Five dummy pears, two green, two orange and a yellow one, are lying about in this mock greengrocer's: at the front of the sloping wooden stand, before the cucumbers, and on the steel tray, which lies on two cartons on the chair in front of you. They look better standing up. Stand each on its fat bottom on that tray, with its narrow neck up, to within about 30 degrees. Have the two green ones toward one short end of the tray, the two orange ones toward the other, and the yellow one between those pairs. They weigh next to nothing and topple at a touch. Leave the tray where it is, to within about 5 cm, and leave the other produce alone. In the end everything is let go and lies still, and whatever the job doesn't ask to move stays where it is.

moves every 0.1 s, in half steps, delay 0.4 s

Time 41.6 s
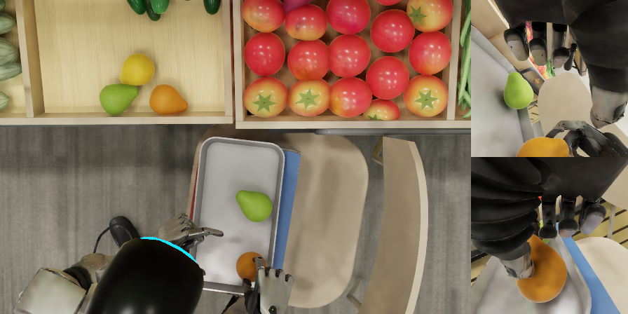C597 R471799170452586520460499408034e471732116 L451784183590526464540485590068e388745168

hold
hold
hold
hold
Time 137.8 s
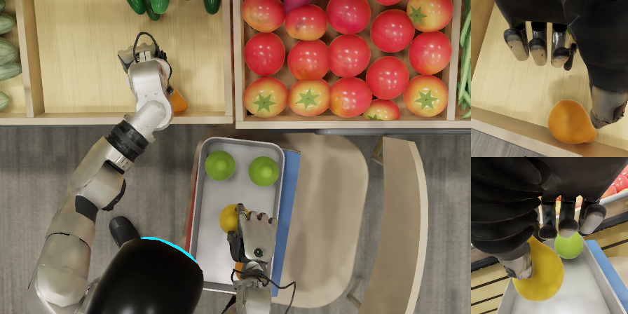C597 R464788195453588508474495403035e481740125 L428783262509585449456550575068e414735221

R498530501497500499500 L489520479509508501500
R497532499 L490518481513510499500
R496530500 L490518482513510499500
R497526499498500501500 L495522483509508501500
R496520500 L498524486504504500500
R496518500 L497528484
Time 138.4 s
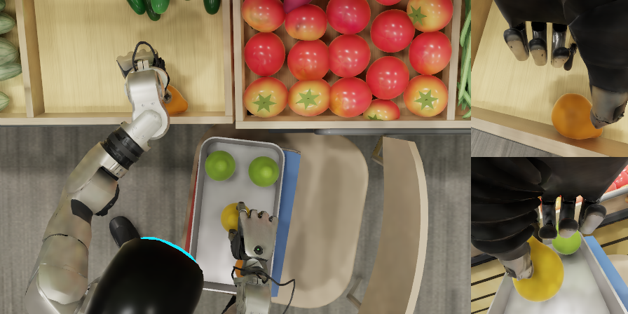C597 R465792195455589507475494403035e480741126 L426786260508587451459548578068e411738218

R496518500 L497530482502500499500
R496514502 L498530481500500500496
R496510502 L499530483
R496506502 L499530483
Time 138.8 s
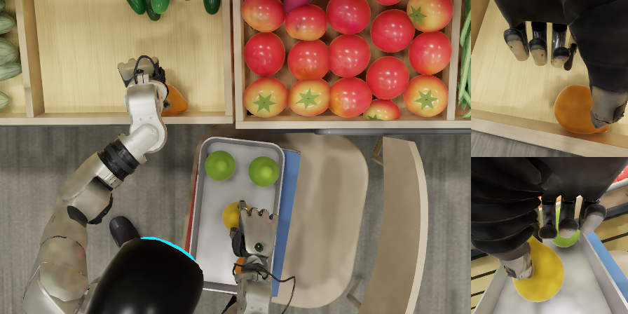C597 R465796195456590506475494403035e480742128 L426790257506589455463544582068e408741215

R496504500 L494530481
R497504497499500503535 L494522485498498501495
R497504499497500503535 L495514489498498501495
R496500502499500503515 L495512489496500502493
